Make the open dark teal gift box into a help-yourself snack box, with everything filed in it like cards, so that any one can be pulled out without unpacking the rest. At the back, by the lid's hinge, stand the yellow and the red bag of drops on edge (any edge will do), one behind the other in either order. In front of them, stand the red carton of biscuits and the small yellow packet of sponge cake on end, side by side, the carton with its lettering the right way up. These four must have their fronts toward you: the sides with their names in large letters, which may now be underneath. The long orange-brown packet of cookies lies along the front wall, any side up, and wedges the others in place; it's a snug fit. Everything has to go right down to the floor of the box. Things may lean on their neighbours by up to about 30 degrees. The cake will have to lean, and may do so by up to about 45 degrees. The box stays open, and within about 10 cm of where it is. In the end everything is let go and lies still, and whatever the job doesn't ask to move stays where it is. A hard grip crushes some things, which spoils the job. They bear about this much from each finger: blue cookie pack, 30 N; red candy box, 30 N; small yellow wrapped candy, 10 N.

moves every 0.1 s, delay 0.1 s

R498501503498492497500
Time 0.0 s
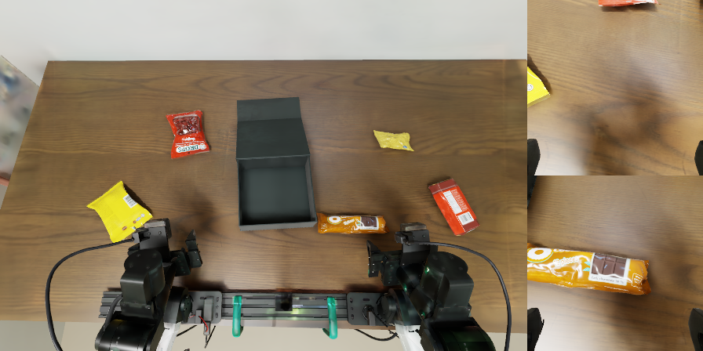C570 R568669271494570571599497512092 L446668273492567574599497513092

R496503505495485495500
R491505509492471491500
R484504511491459490500
R480500514492452489495
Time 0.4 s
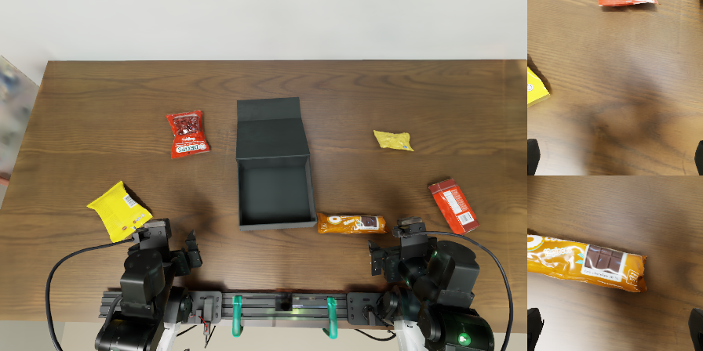C570 R569674272489579560596493527092 L446668273492567574599497513092

R480494516495450488495
R483490519497451488493
R485491519497452488493
R486492520496452488493
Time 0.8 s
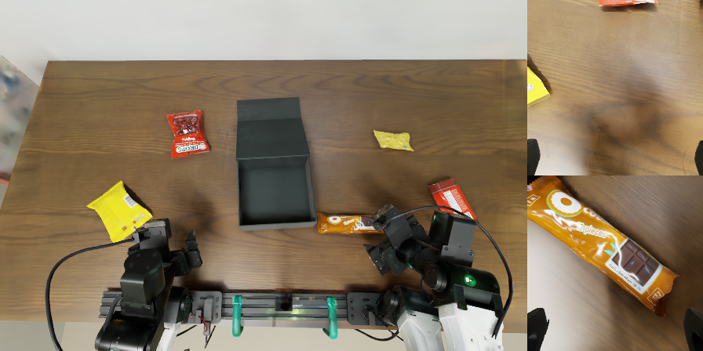C570 R565676275474589537572492569082 L446668273492567574599497513092

R487493521497453489493
R489494521497453488493
R491496520496454488493
R494495518497460489493
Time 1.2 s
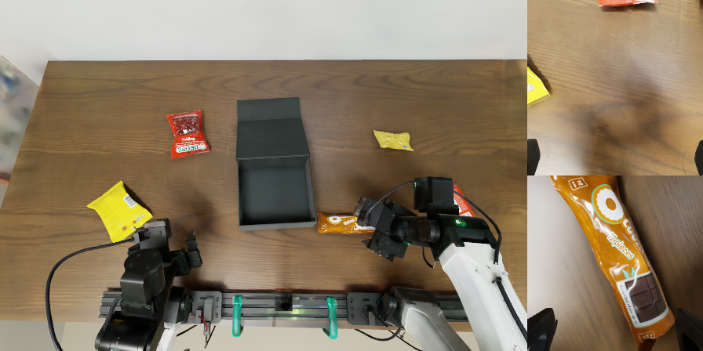C570 R561677279471595513532497595072 L446668273492567574599497513092

R496496517498466490495
R498496513500475492500
R499496512501481494500
R500495509502489497500
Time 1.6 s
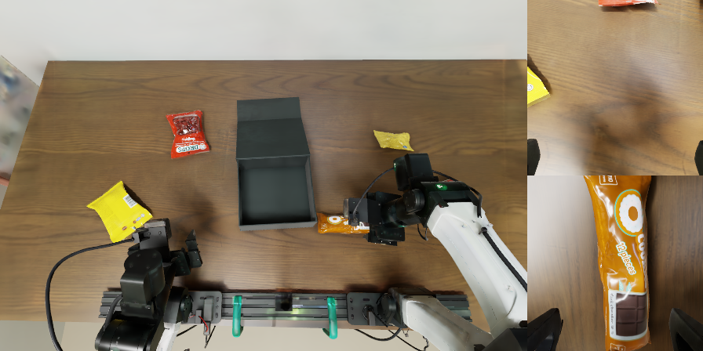C570 R560678282477597500504501600068 L446668273492567574599497513092

R500494509503493498500
R499494508503496499500
R499494508502497499500
R498493507502498500500
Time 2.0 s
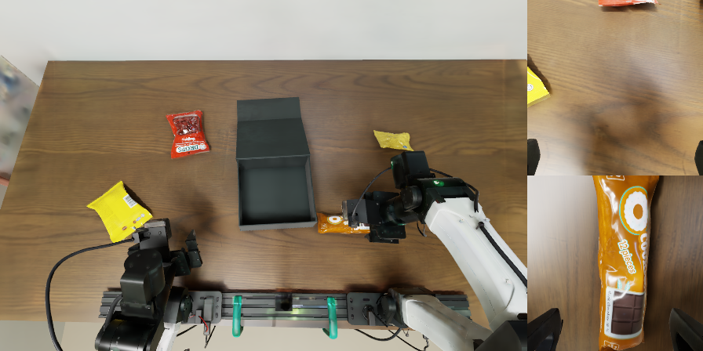C570 R560678282478598500500500600068 L446668273492567574599497513092

R498493507502498500500
R499495506
R499498503
hold
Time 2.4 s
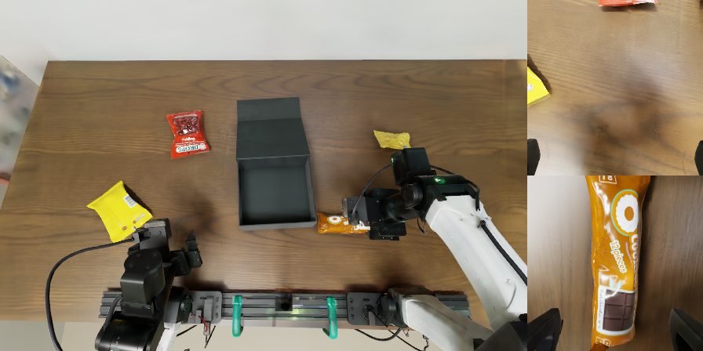C570 R560677284478598501498498600068 L446668273492567574599497513092

hold
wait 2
R497512500
R494524500
R493533496
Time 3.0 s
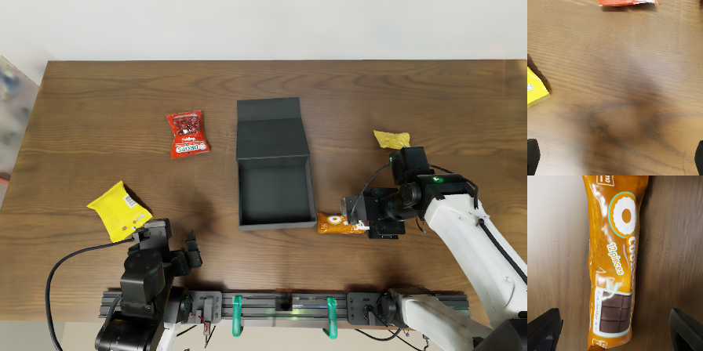C570 R558678287478597504496495600068 L446668273492567574599497513092

R494539487495503500500
R496536487495504500500
R496532487495504499500
R497530488496504499500
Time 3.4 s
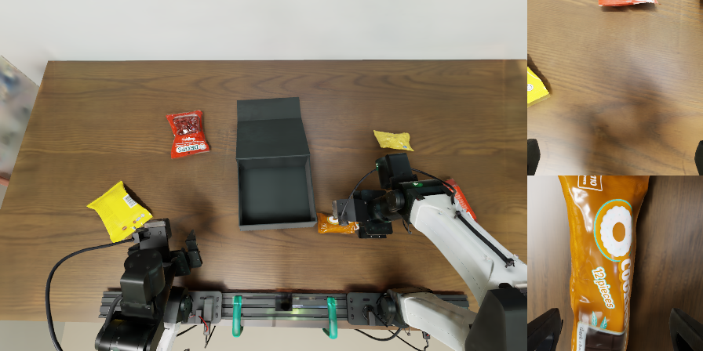C570 R556689286478597503495496600068 L446668273492567574599497513092

R497530488496503499500
R499523487496503500500
R501514487495503500500
R502508489497503500495
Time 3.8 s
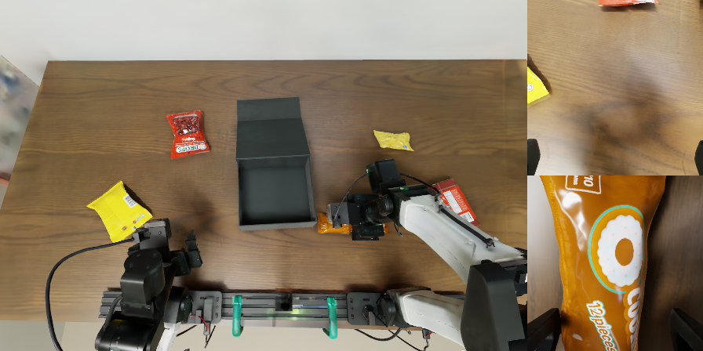C570 R555694286478598502495497600068 L446668273492567574599497513092

R501507491497503500495
R501507491497503500493
R501506491497503500493
R501505492498502500493
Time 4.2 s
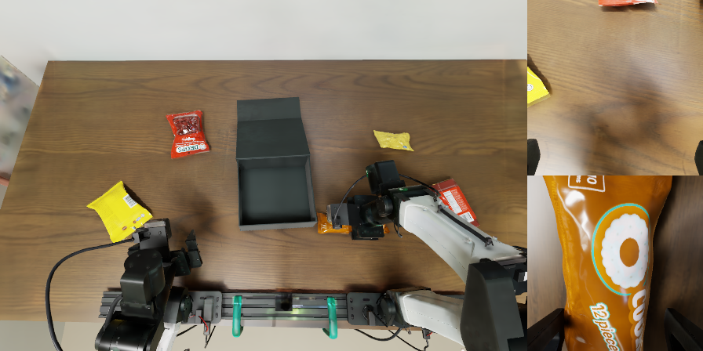C570 R555695285478598501497498600058 L446668273492567574599497513092

R501503495499502500493
R500501497499501500493
R500500499500500500493
R500500500500500500493
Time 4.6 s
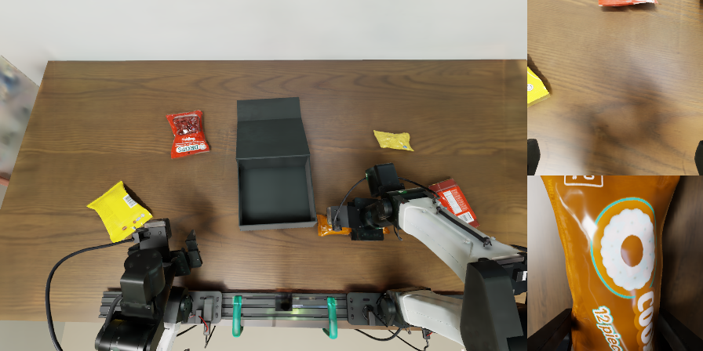C570 R555696283478598500498499600049 L446668273492567574599497513092

R500500500500500500493
R500500500500500500493
R500500500500500500493
R500500500500500500493
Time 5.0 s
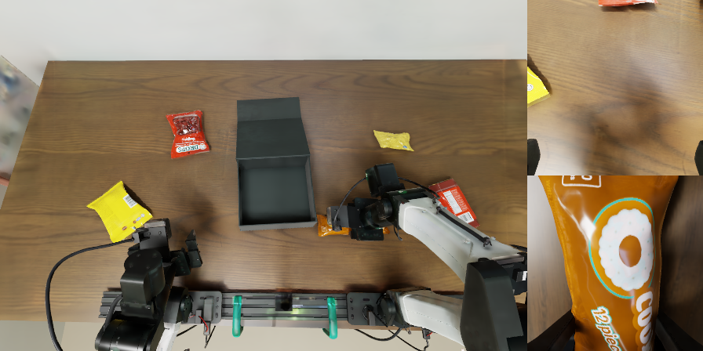C570 R555696283478598500498499600044 L446668273492567574599497513092

R500500500500500500495
R500490500500500500495
R500481500500500500506
R500470503
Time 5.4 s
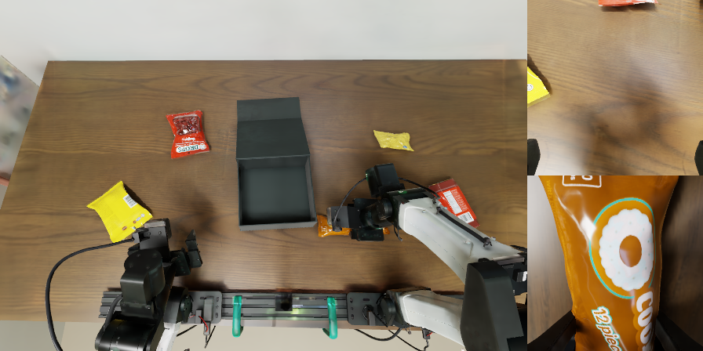C570 R556696280479598496499504600043 L446668273492567574599497513092

R498461514506500501500
R497451519508500501500
R498445518508500501500
R498459517508500501500
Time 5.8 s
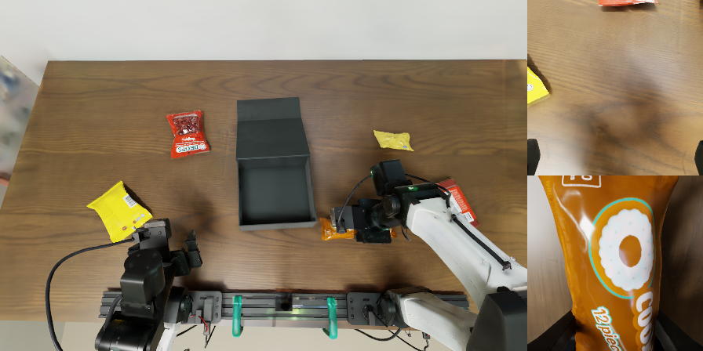C570 R556684279479598495499505600043 L446668273492567574599497513092

R498475517508500501500
R499487511505500501500
R499489509504500501500
R499489510504500501500
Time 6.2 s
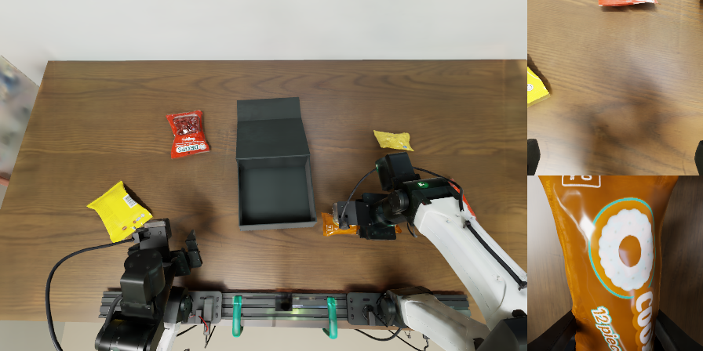C570 R556680281479598498498502600043 L446668273492567574599497513092

R499489510504500501500
R499491509504500501500
R499494505
R499497502
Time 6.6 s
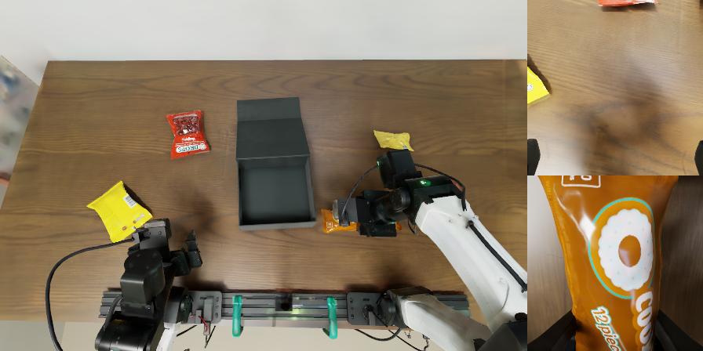C570 R555678283478598501498499600043 L446668273492567574599497513092

R500498501
hold
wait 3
R472492505499498507500
R445484510498497515500
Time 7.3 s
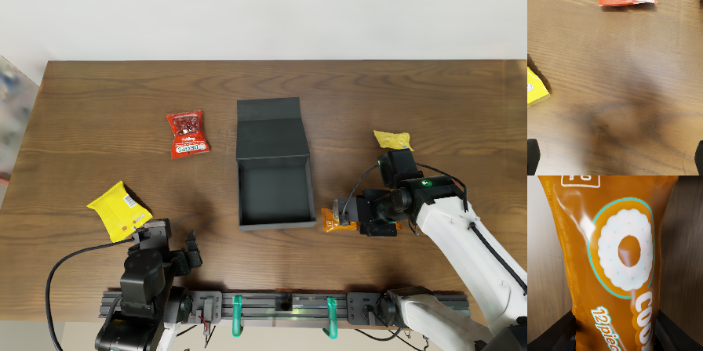C570 R554677284478597502497498600043 L446668273492567574599497513092

R424479513496497521500
R418480510492499524500
R416480510491500525500
R415479509490501525500
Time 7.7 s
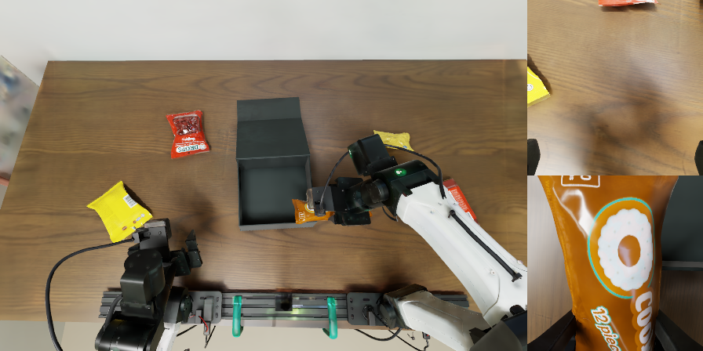C570 R530669290457590500490496599043 L446668273492567574599497513092

R415479508489500525500
R416478507488500525500
R444487501488501517500
R471495495489501510500
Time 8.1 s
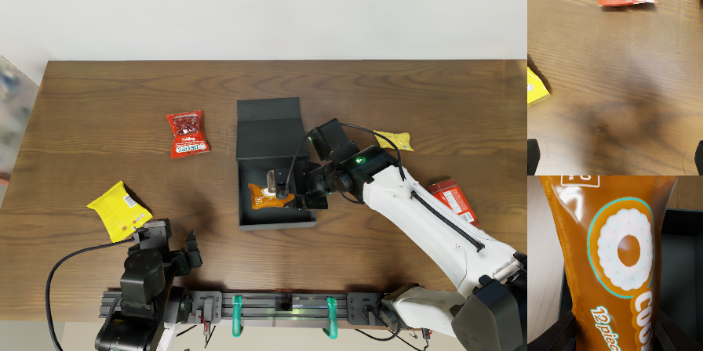C570 R504661295437577495488497599043 L446668273492567574599497513092

R489501494491502504500
R493503496494501502500
R494504498495500502500
R494504498496500501500
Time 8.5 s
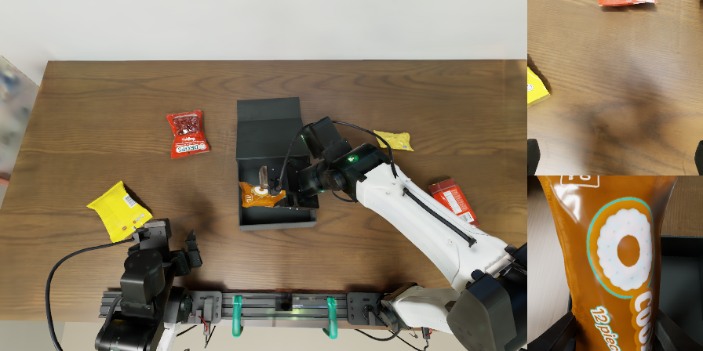C570 R503661294435575492489501599043 L446668273492567574599497513092

R495503498
R496501499
hold
hold
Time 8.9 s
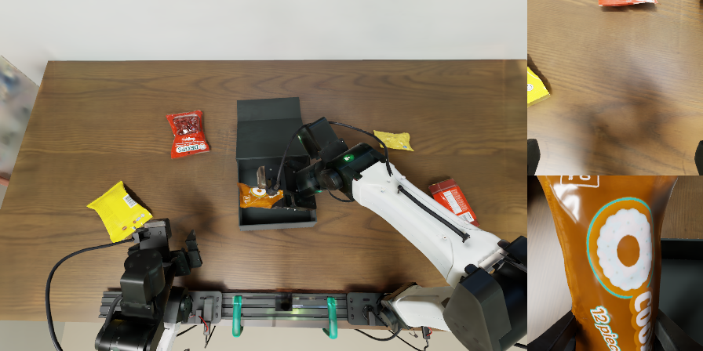C570 R501661293434574490489504599043 L446668273492567574599497513092

hold
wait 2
R501508500498501499500
R502517501495502498500
R504528499493501497500
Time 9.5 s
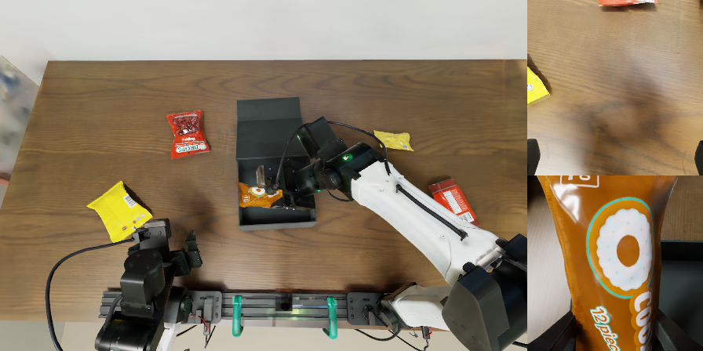C570 R501663294434574490490505599043 L446668273492567574599497513092

R507535497492500497500
R509535495493499498500
R511535491493498498500
R512534491493498497500
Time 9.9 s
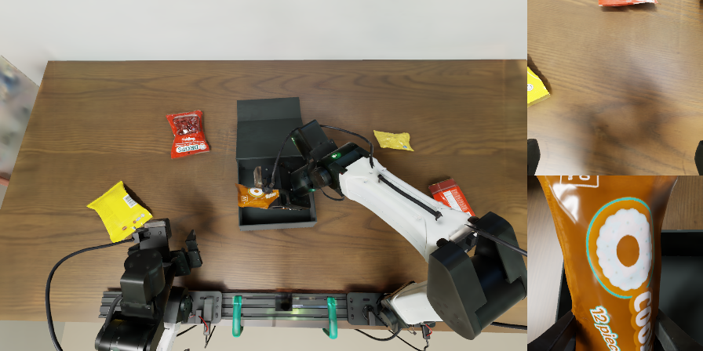C570 R500671294435575485489511599043 L446668273492567574599497513092

R512532493494498497500
R512532493494498497500
R512531493494498497500
R512530492495498493500
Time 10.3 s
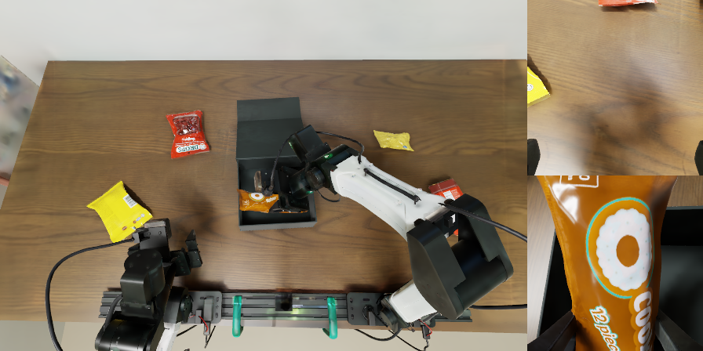C570 R500679294437575480487516598043 L446668273492567574599497513092

R512528492496499490500
R511525493498499486500
R511523495500500482500
R509521497502500479500
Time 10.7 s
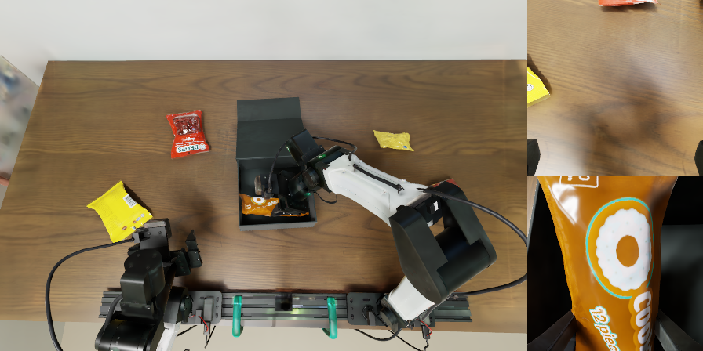C570 R502686292445580476488520597043 L446668273492567574599497513092

R508519500503501479500
R510515502503502483500
R511515501502502484500
R510514500502501484500
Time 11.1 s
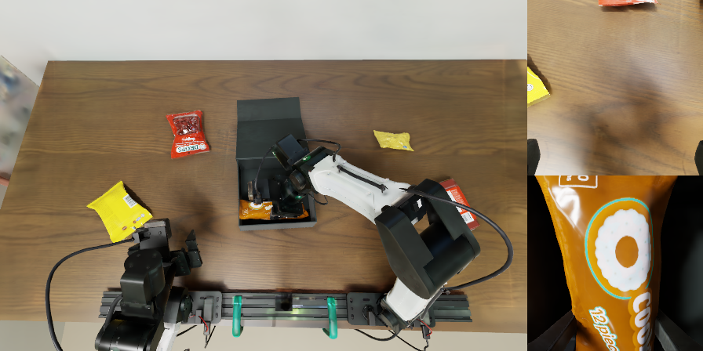C570 R502689292457588478490520597043 L446668273492567574599497513092

R509514500502501484500
R510513500502501483500
R509513499502501483500
R509513499502501483500
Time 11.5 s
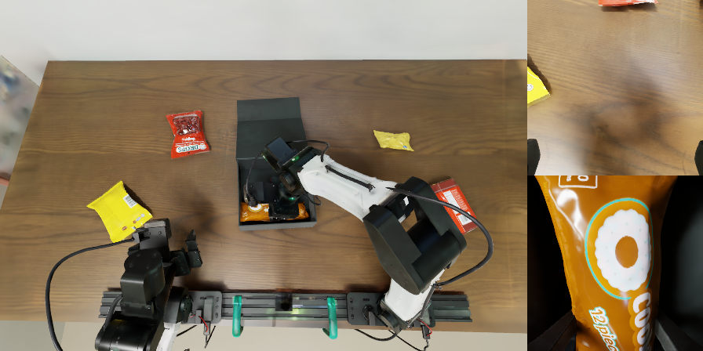C570 R502692291470593478493521598043 L446668273492567574599497513092

R509510500502501487500
R509507501502501492500
R509505501502501494500
R508504501501501495500
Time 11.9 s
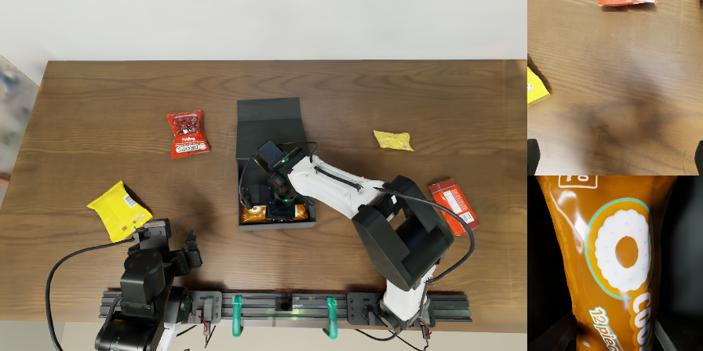C570 R502694291476595479495521598043 L446668273492567574599497513092

R509504500501500495500
R508504501501500496500
R507503500501500496500
R506503499500500497500
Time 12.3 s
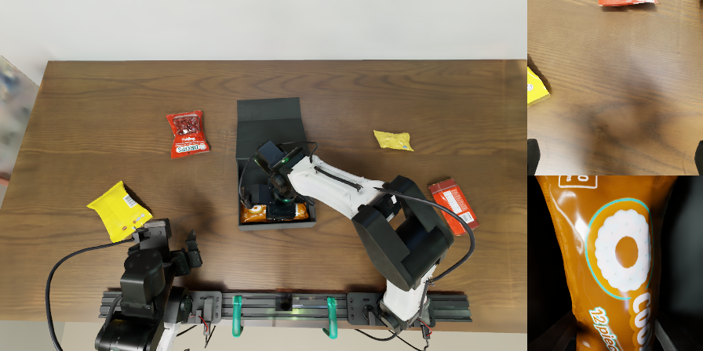C570 R503694291478596480496520598043 L446668273493567574599497513092

R504502499
R502502499
R501501499
hold
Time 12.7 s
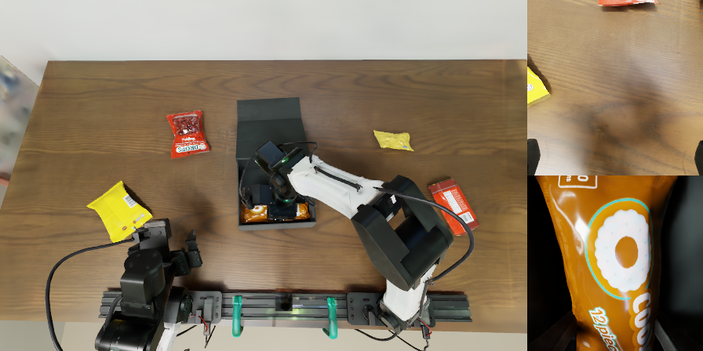C570 R504695291480596480496520598043 L446668273493567574599497513092

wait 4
R501501501500500500514
R501501503500500500511
R500500503500500500505
R500501503
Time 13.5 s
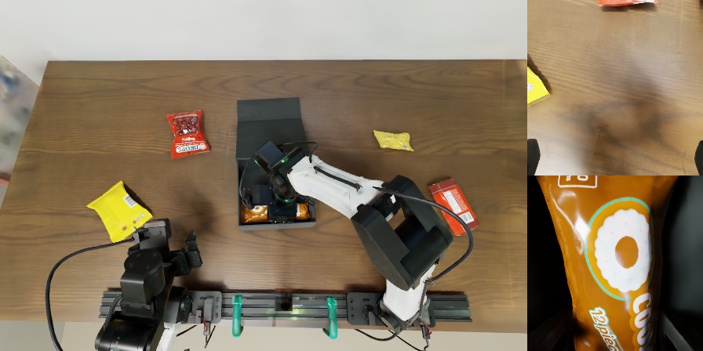C570 R504695291480596480496520598054 L446668273493567574599497513092

R500501503
R500501503
R502486505
R503472506
R502460508
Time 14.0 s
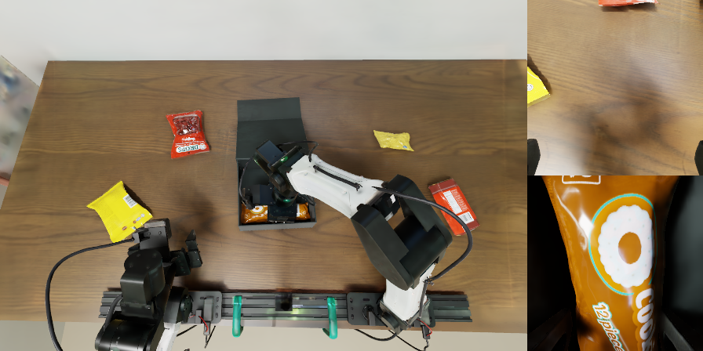C570 R505693290483596477497523597054 L446668273493567574599497513092

R500453511504500503500
R500446514506500505500
R499442516507499506500
R502441515507500506500
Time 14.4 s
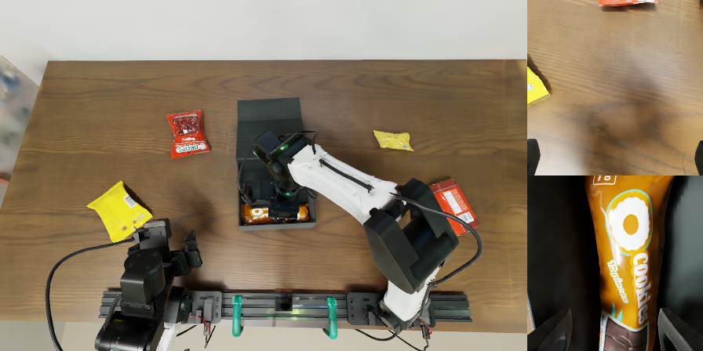C570 R506680290485596475498525597054 L446668273493567574599497513092

R504440514506500506500
R528457510507508504500
R549473509508514503500
R572488502507521499500
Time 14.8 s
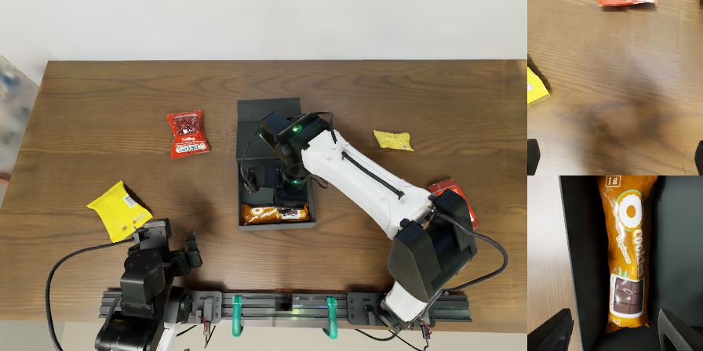C570 R513667293481596478504523597054 L446668273493567574599497513092

R581499499506523497500
R584504496505524495506
R584505496505525495506
R583505496505524495513
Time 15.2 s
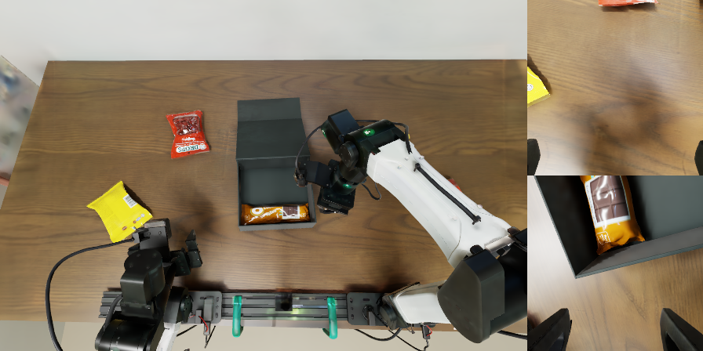C570 R541668293481597487533519592059 L446668273493567574599497513092

R583506495505523495510
R583507494506522495513
R582507493506521494509
R582507492505520494514
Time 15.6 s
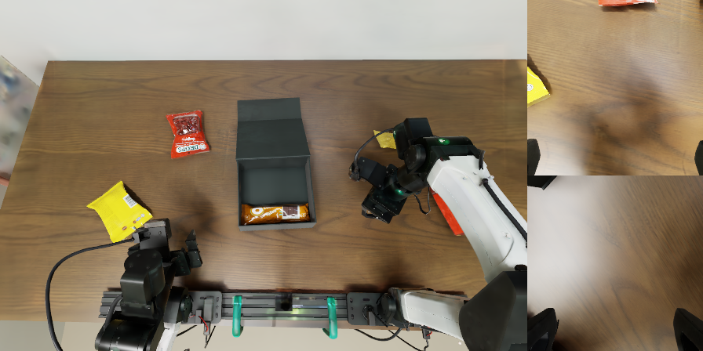C570 R569671292483598496561514578077 L446668273493567574599497513092

R582507492505519494510
R582508491504519493510
R580509489503519494506
R580511490502519494500
